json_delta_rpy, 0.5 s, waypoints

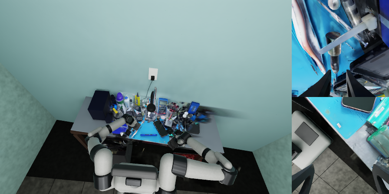R 318 -256 119, 18 18 -97, 70 -72 0, 84. L 476 72 44, 33 -5 -94, 50 86 13, 22. Camera -100 -36 1203, 63 2 -78, 7 -100 3

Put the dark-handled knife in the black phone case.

{"right": {"position": {"x": 0.2, "y": -0.2, "z": -0.2}, "rotation": {"roll": 0.0, "pitch": -0.1, "yaw": 0.0}}, "left": {"position": {"x": -2.0, "y": -3.4, "z": -29.6}, "rotation": {"roll": 0.0, "pitch": 0.4, "yaw": -0.6}, "grip": 0.22}}
